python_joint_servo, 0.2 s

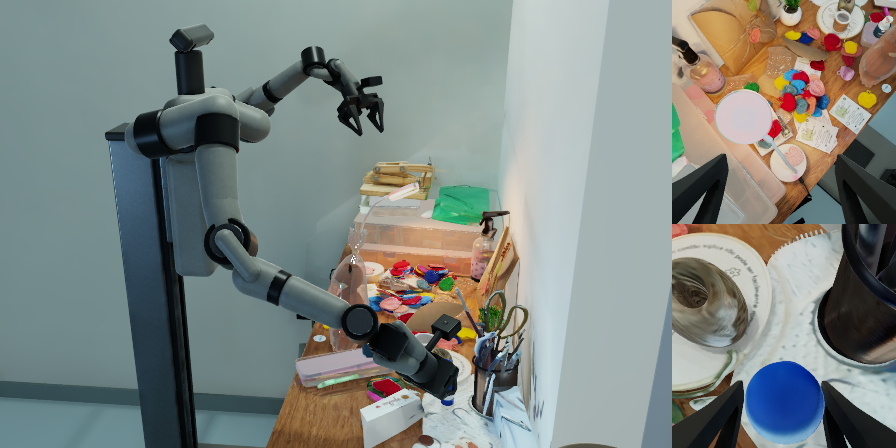R joints -15 32 0 -65 -4 6 -62, 546 -326 51, 44 55 -71, 76 -65 -2, 48. L joints 27 76 83 -139 54 68 -74, 368 290 414, 44 -52 -73, -77 -64 0, 67. Camera 452 -1473 794, -9 93 -34, 100 10 0
right.servo_j([-0.254, 0.559, -0.007, -1.126, -0.065, 0.106, -1.079])
right.gripper.move(0.048)
left.servo_j([0.477, 1.319, 1.446, -2.421, 0.949, 1.188, -1.292])
left.gripper.move(0.067)

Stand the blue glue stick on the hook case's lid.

right.servo_j([-0.270, 0.533, -0.005, -1.093, -0.085, 0.089, -1.062])
